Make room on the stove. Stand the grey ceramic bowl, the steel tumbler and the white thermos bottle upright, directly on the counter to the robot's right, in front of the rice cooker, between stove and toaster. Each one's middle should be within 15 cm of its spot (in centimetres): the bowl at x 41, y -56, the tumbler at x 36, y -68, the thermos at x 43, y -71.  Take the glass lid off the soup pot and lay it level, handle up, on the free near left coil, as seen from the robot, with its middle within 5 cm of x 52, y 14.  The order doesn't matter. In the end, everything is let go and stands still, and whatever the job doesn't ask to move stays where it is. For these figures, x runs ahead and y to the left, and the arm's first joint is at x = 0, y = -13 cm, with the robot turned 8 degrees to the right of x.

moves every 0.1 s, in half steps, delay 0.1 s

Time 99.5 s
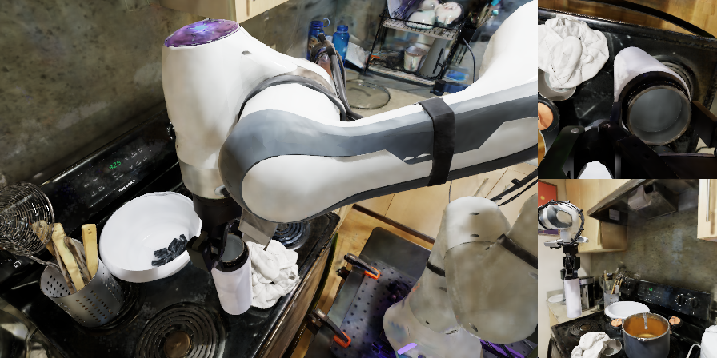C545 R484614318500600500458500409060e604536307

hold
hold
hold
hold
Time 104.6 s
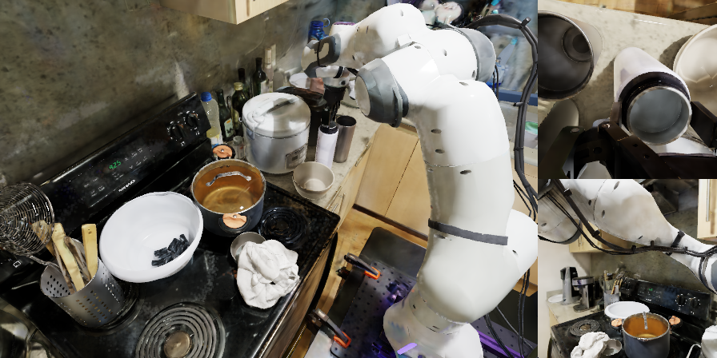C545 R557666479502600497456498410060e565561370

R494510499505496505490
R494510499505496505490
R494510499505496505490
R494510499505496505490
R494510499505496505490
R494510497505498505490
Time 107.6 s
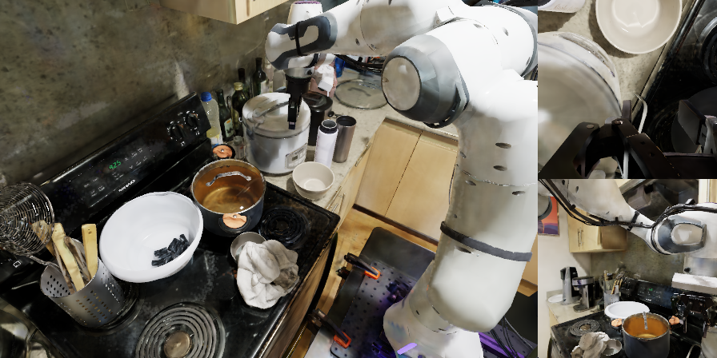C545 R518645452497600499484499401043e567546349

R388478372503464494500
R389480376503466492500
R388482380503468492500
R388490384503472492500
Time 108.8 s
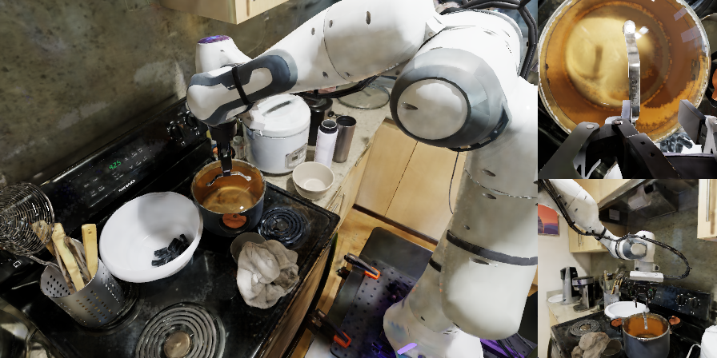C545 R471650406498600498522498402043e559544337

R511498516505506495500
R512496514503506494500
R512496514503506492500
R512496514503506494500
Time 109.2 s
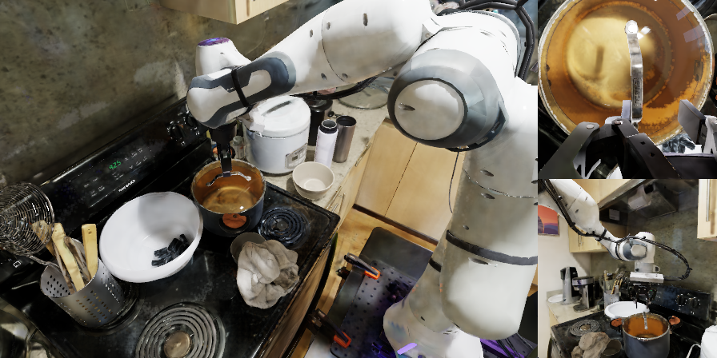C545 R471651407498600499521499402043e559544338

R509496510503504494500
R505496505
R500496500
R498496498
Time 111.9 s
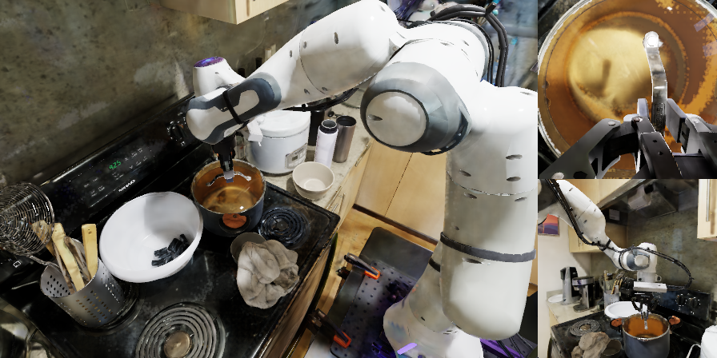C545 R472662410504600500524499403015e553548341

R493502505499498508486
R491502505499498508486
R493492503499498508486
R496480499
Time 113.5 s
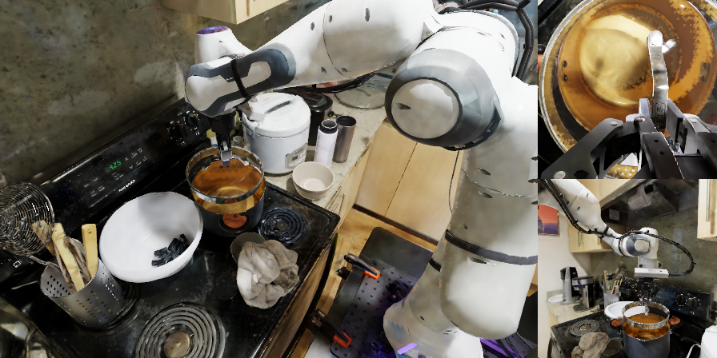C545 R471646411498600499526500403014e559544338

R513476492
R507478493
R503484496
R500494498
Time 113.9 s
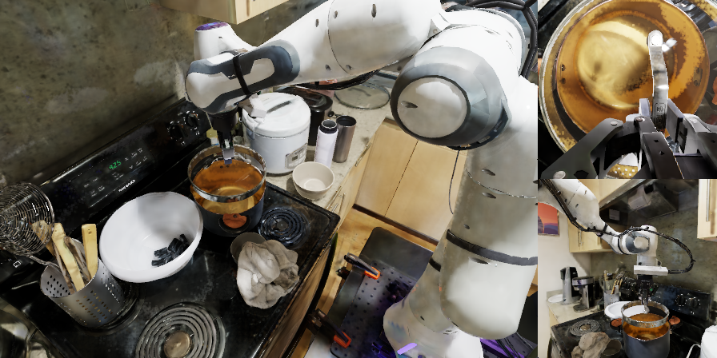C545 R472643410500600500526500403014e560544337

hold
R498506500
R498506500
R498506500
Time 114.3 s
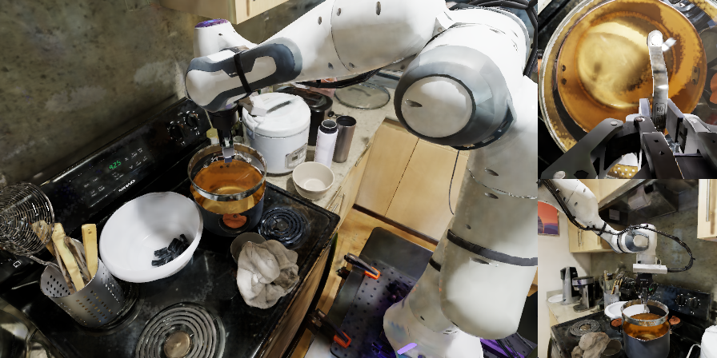C545 R472642410500600500525500403014e561543337

R493506479
R489506458
R481506410
R476502368
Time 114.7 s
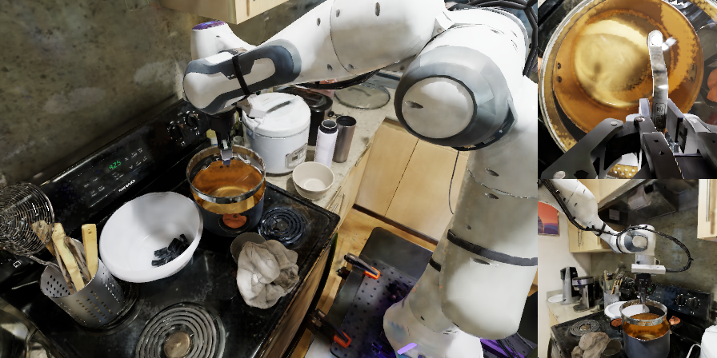C545 R471643407501600500525499403014e561543336

R473498337
R471494323
R473492321503500505490
R477494324503500507490
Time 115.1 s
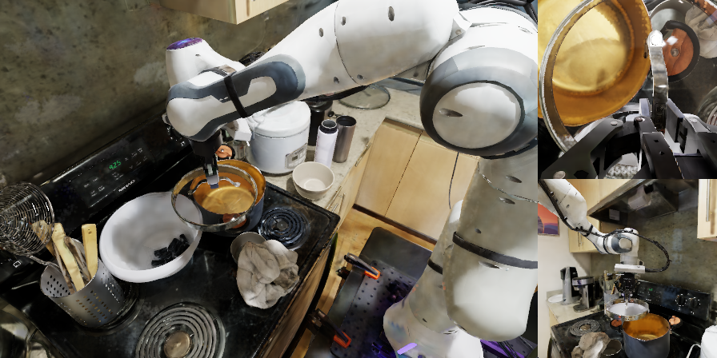C545 R465644383503600498526498403014e563541330

R478496330503502507490
R477498334503502507490
R475500336503502507490
R473500335503502507490
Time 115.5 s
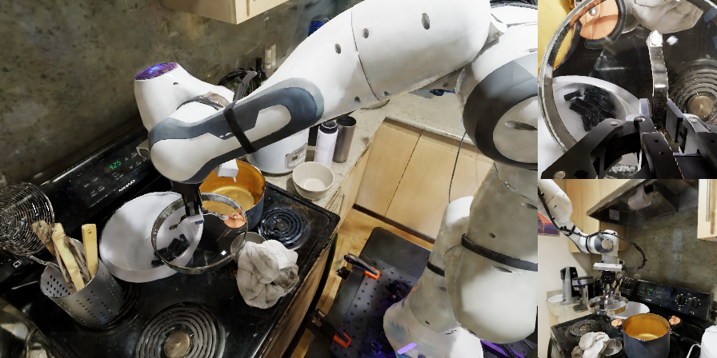C545 R460643354503600498526498403014e566538323

R469500335503502507490
R467500336503502507490
R467500338503500507490
R464504340501500506490
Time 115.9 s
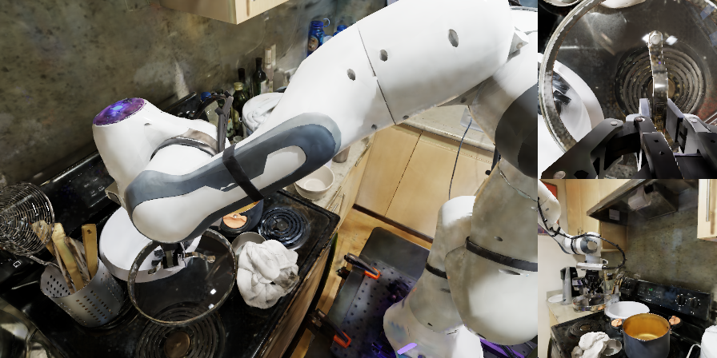C545 R455643326503600499526499403014e566538318

R463526362501502506490
R457548383499502506490
R456590436
R459624477
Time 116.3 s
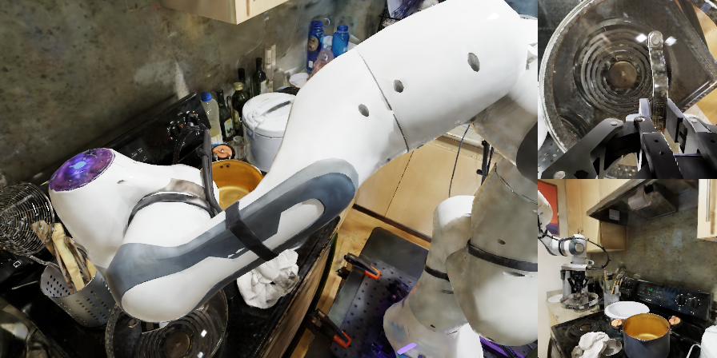C545 R452647302502600500526500403014e562540315

R462654512
R469672529
R474660532
R479642531
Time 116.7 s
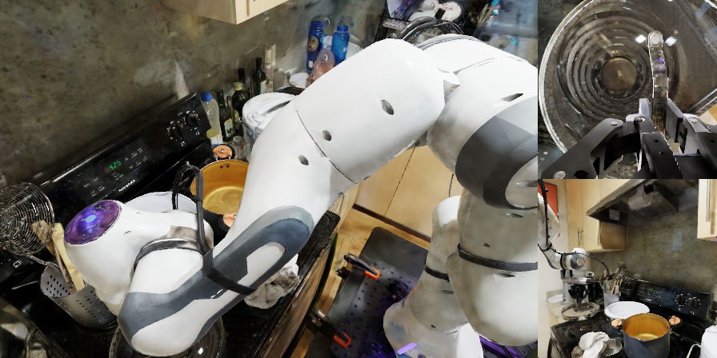C545 R449667302502600500526499403014e552544316

R480604523
R483574519
R483548515
R484532513
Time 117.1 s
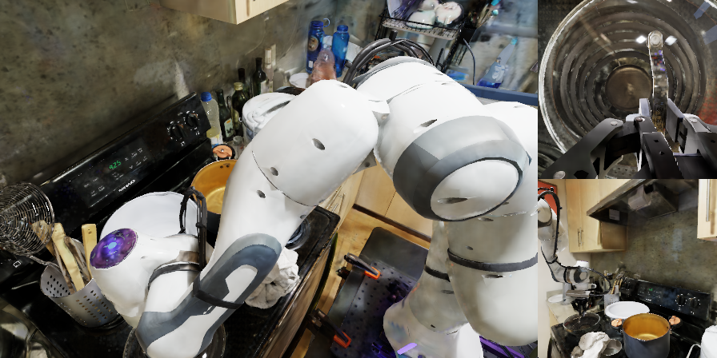C545 R448684305503600500525499403014e542550317

R484524513
R484520513
R484520513
R484522513
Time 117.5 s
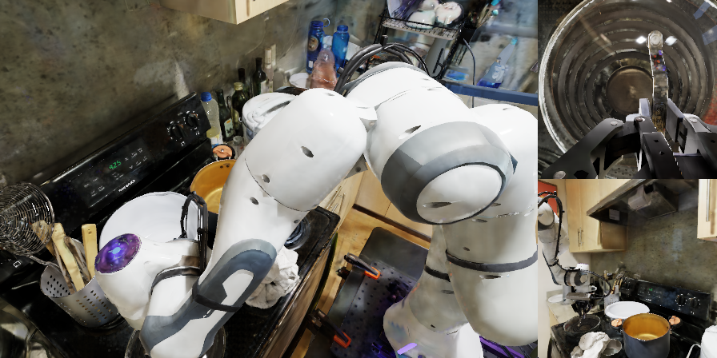C545 R447688305502600499525499403014e540552318

R486518514
R486514514
R488510512
R488510512
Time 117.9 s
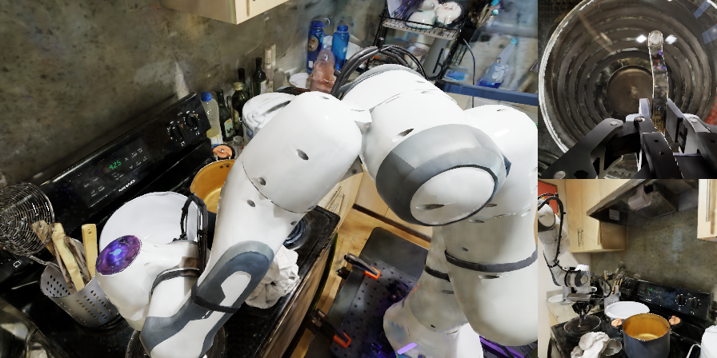C545 R447689305502600499525499403014e539552318

R488510512
R488510512
R490510512
R492508509
R497508506
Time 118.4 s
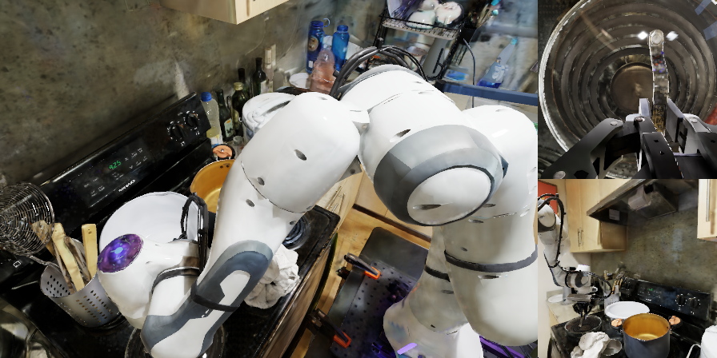C545 R446689306500600499524499403014e539553318

R500506502
R502506500
R504506501
R504506499
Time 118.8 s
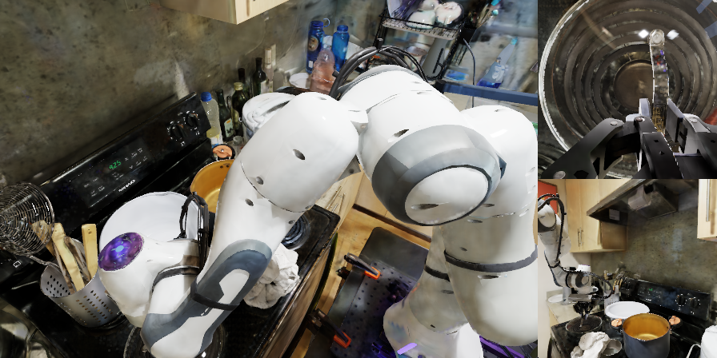C545 R445689307500600499525500403014e539553318

R502504498500500498530
R502502500500500498530
R502500500500500498530
R500496498500500498523
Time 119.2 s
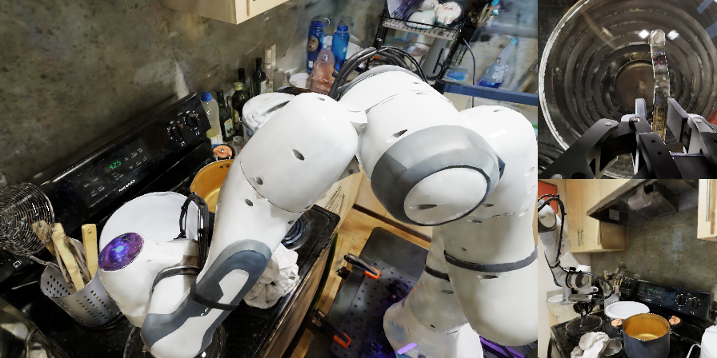C545 R445690307500600499525500403024e539553318

R500470498500500500515
R503448496500500500507
R515400496
R533358497
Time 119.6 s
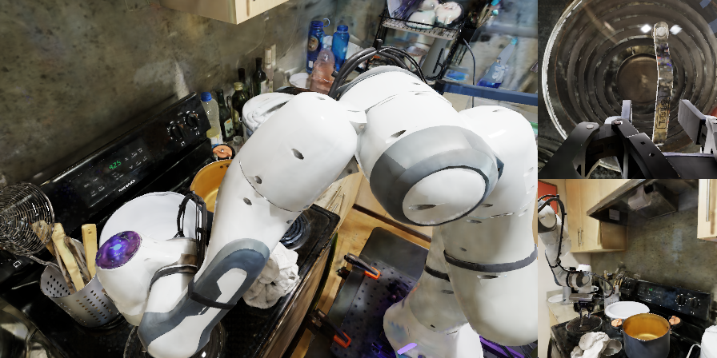C545 R443688307498600500526500403044e540552318

R559346498
R582348498499502494500
R590384493497502493500
R591418491497502493500
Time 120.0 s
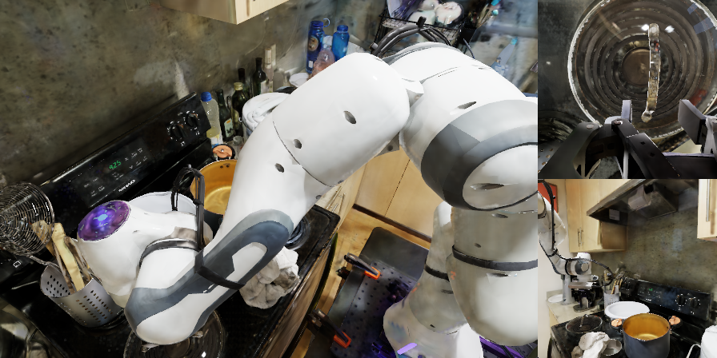C545 R446666309498600501526502404044e551545317

R575454488497502493500
R559478488495502493500
R545490487495502493500
R539492486495502493500
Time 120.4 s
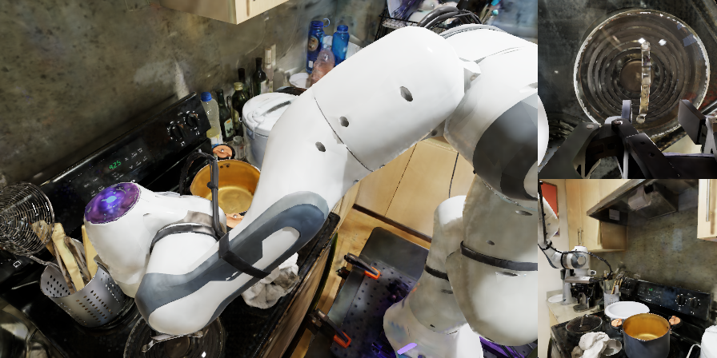C545 R451661309498600502526503404044e558541316

R535492486495502495500
R533490485495502495500
R528488489497502495500
R519488493
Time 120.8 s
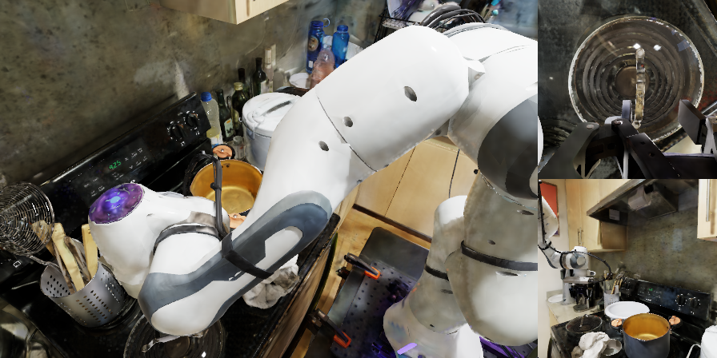C545 R453662308499600500526501403044e559541316

R511492498
R504496499
hold
R498504500
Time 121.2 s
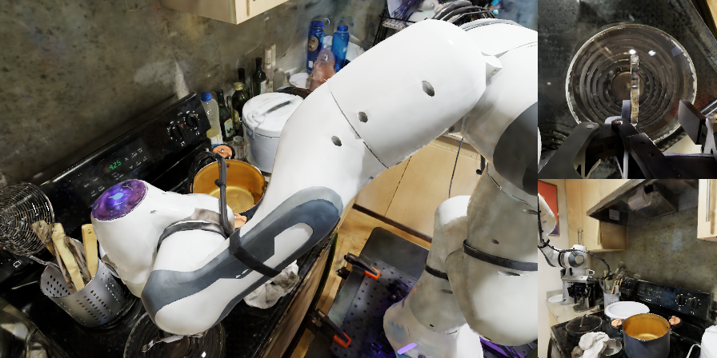C545 R455660308500600500526500403044e561540316

R496504499
R496504499
R496502499
R496502499
R496502499
R496502499
R496502499
R496502499
R496502499
R496502499
R496502499
R494500501
R494500501
R494500501
R496500501
hold
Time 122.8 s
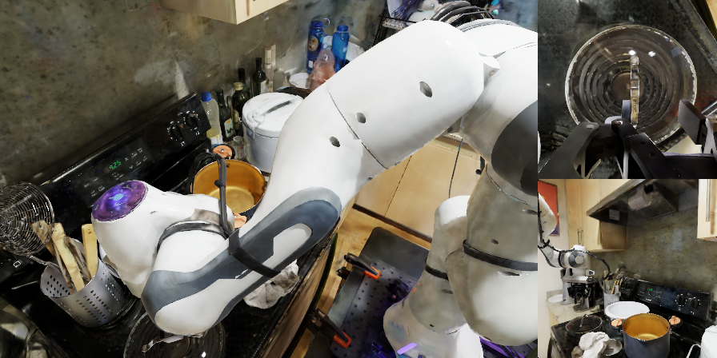C545 R455660308501600500526500403044e561540316

hold
hold
hold
hold
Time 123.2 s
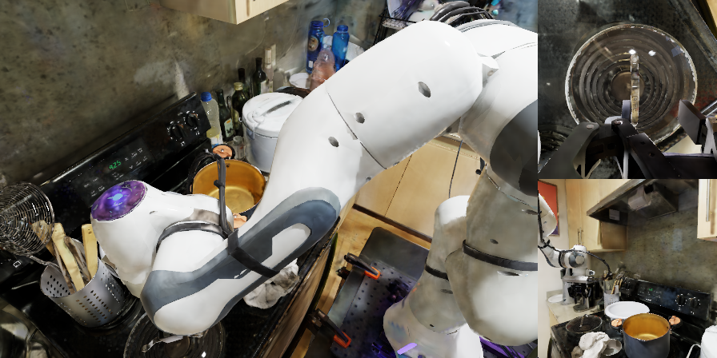C545 R455660308501600500526500403044e561540316

hold
hold
hold
hold
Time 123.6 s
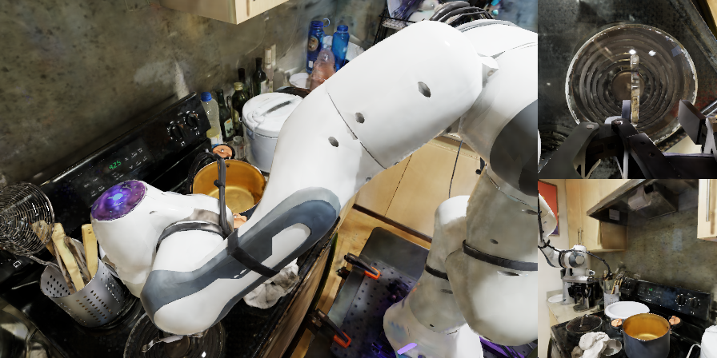C545 R455660308501600500526500403044e561540316

hold
hold
hold
hold
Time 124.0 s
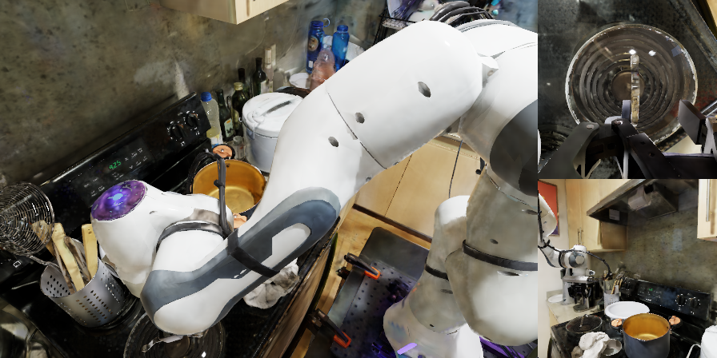C545 R455660308501600500526500403044e561540316

done
